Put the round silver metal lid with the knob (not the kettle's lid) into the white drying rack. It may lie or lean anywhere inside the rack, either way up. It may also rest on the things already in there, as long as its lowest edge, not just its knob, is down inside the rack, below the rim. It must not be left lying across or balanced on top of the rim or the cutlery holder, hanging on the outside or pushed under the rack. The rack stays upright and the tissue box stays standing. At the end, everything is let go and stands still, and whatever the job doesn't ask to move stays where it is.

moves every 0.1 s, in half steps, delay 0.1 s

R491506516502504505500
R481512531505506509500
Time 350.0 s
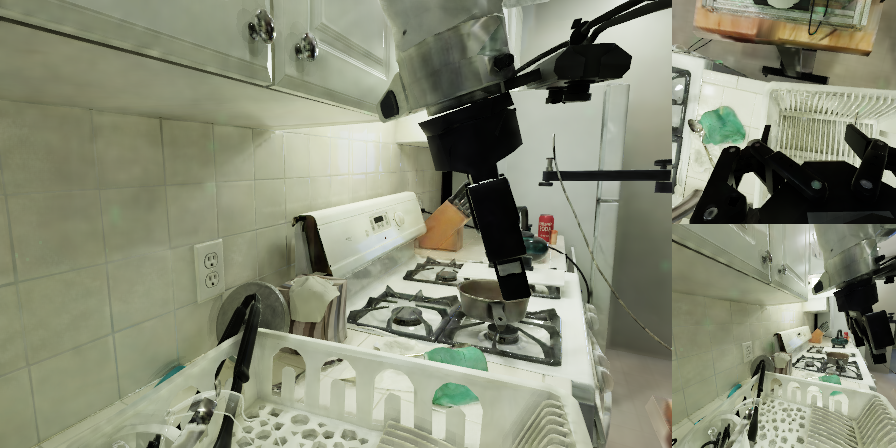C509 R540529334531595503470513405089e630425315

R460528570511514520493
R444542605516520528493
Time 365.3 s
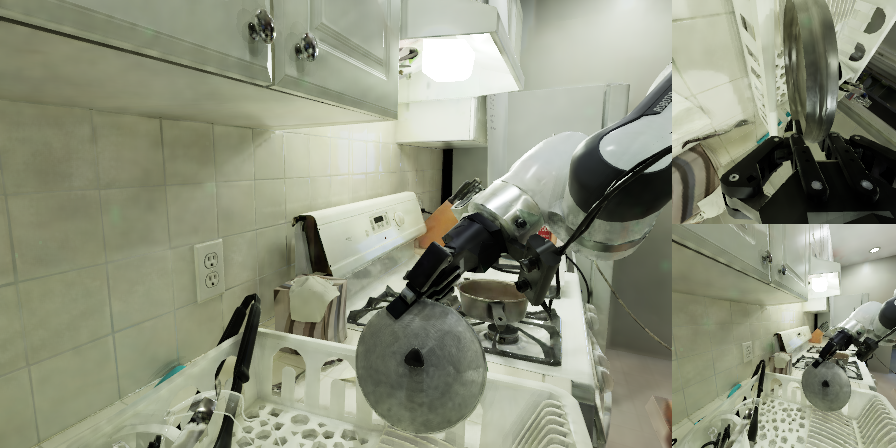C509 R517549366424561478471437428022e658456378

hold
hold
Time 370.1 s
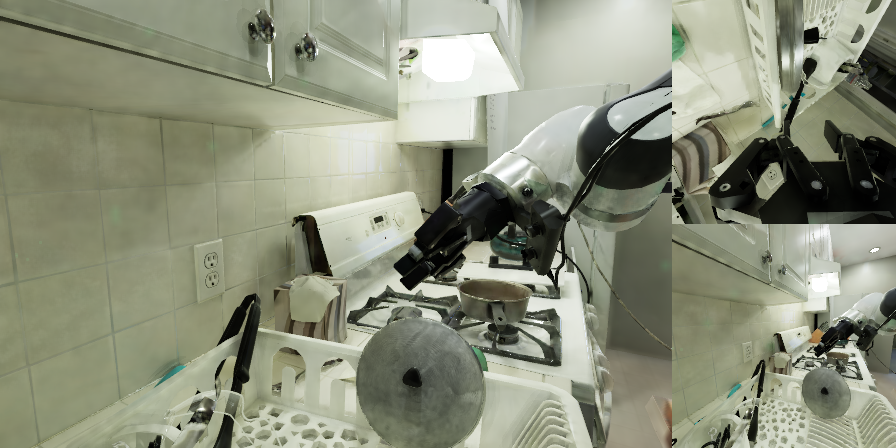C509 R520539374421559483468437429047e669455372

R503494503
R502494505
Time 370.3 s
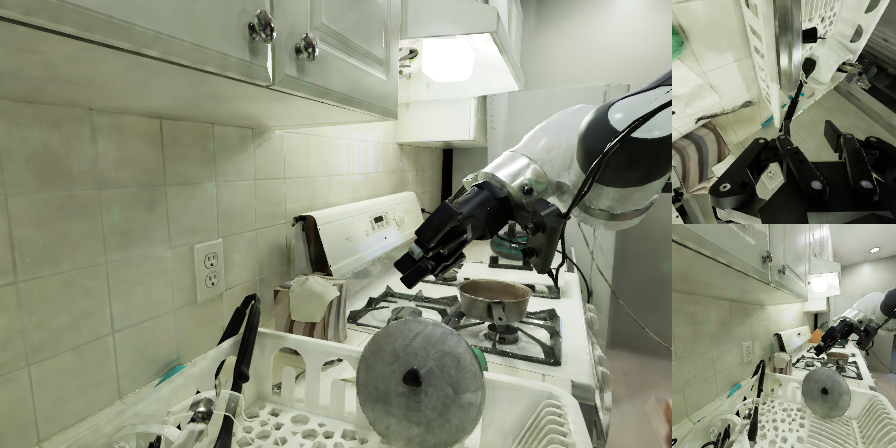C509 R520538374421559483468437429047e669455371

R502494505
R501494507
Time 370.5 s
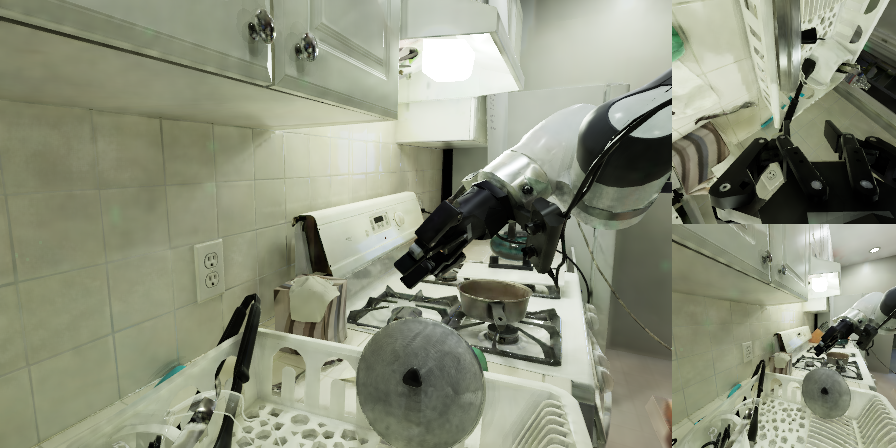C509 R520538374422560482468437429047e669455371

R500496504
hold
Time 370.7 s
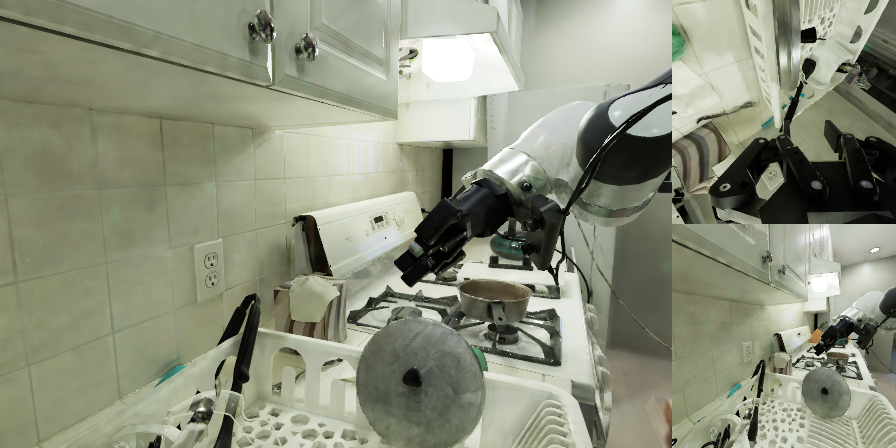C509 R521538375422560482468437429047e670455371

hold
hold
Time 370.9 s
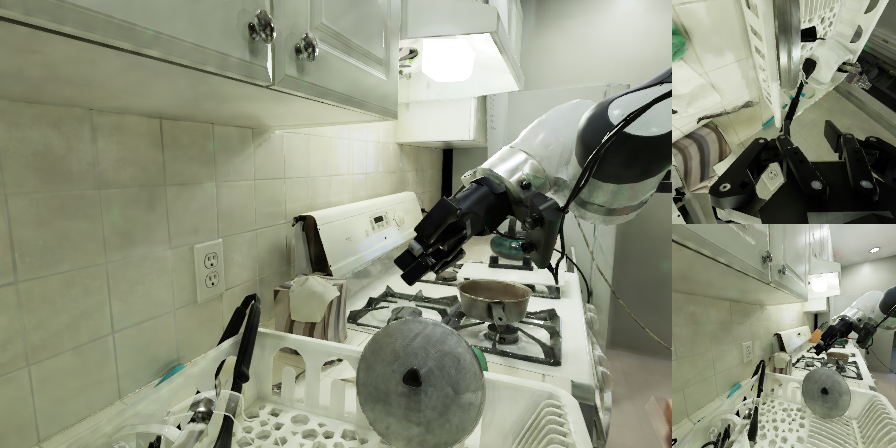C509 R521538375422561482467437429047e670454371

hold
hold
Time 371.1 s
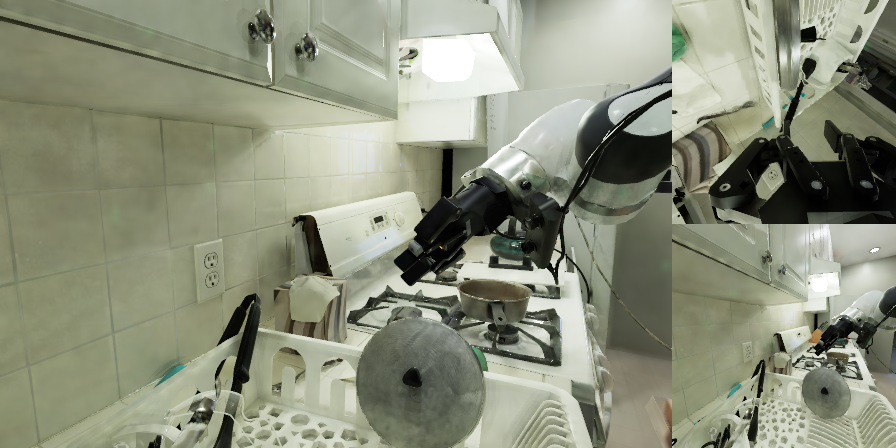C509 R521538375422561482467437429047e670454371

hold
hold
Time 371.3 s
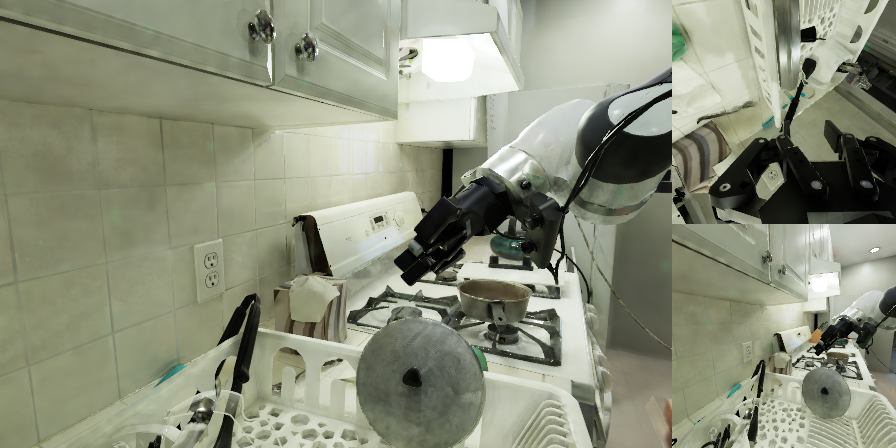C509 R521538375422561482467437429047e670454371

hold
hold
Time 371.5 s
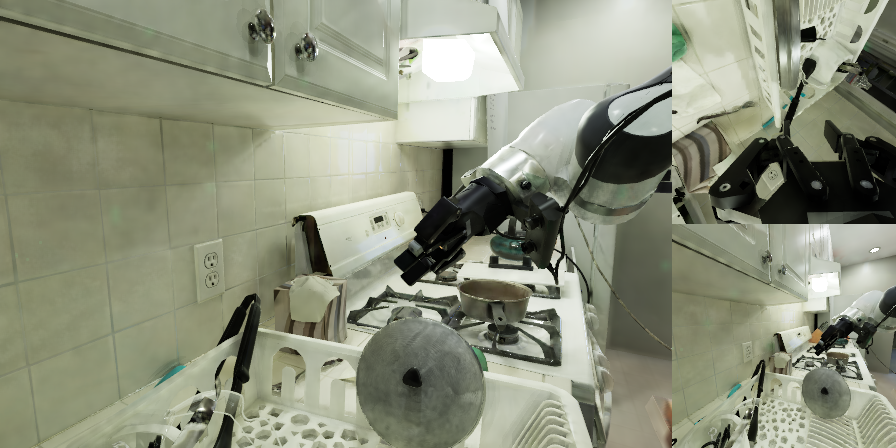C509 R521538375422561482467437429047e670454371

hold
hold
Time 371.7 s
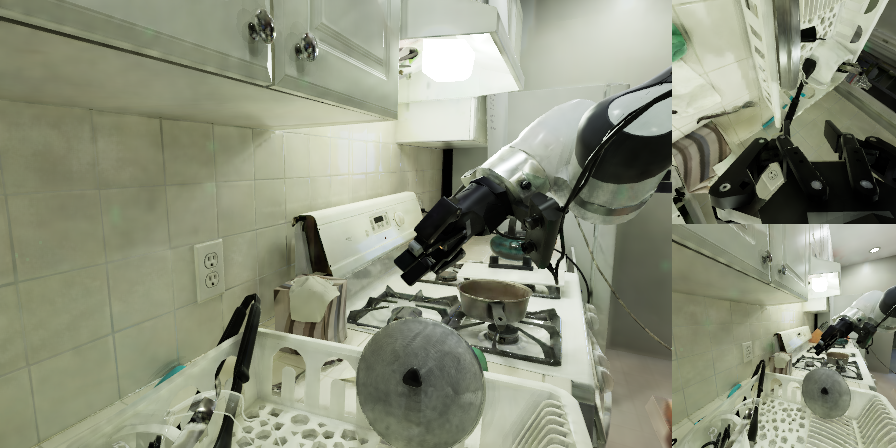C509 R521538375422561482467437429047e670454371

hold
hold
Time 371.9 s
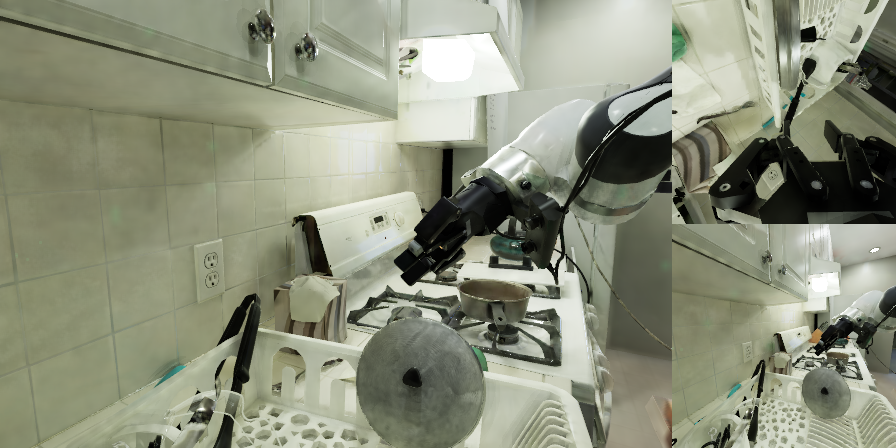C509 R521538375422561482467437429047e670454371

hold
hold
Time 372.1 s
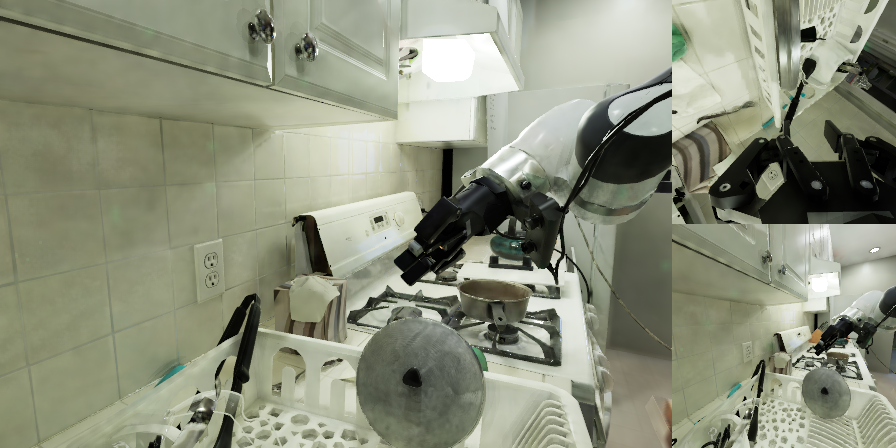C509 R521538375422561482467437429047e670454371

done
